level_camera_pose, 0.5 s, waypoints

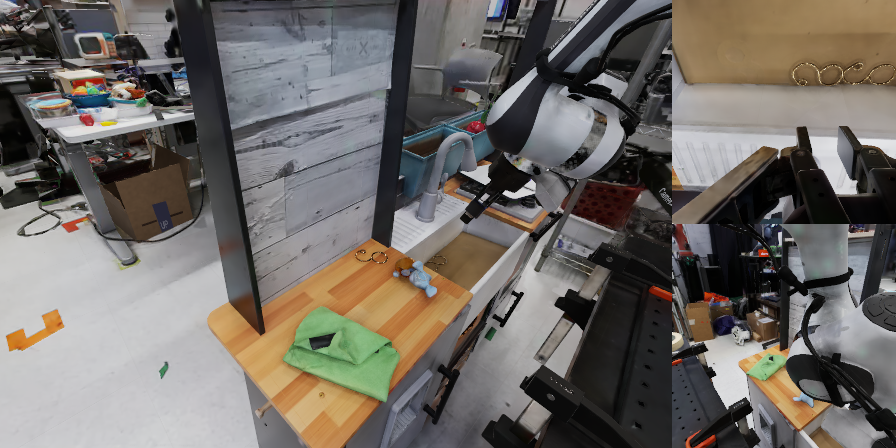R 321 386 626, -24 93 28, -68 5 -73, 27. Camera 449, 2 56 83, 100 -4 0
R580597406476593528432505427027

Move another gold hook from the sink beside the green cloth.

R578627416480594528431507428026
